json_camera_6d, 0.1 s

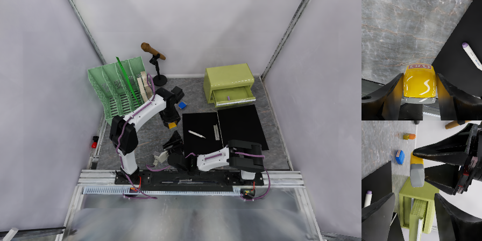R -29 85 883, -40 -66 64, -11 -66 -75, 55. L -52 21 929, -3 37 93, 92 -36 18, 42. Camera 948, -3 -49 -87
{"right": {"position": [-0.029, 0.085, 0.883], "rotation": [-0.912, 0.365, -0.188, -0.109, -0.656, -0.747], "gripper": 0.055}, "left": {"position": [-0.052, 0.021, 0.929], "rotation": [-0.401, -0.854, 0.330, 0.915, -0.360, 0.180], "gripper": 0.042}}

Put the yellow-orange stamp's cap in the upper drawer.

{"right": {"position": [-0.029, 0.084, 0.878], "rotation": [-0.915, 0.355, -0.193, -0.097, -0.656, -0.749], "gripper": 0.056}, "left": {"position": [-0.052, 0.017, 0.926], "rotation": [-0.406, -0.857, 0.317, 0.913, -0.365, 0.181], "gripper": 0.000}}
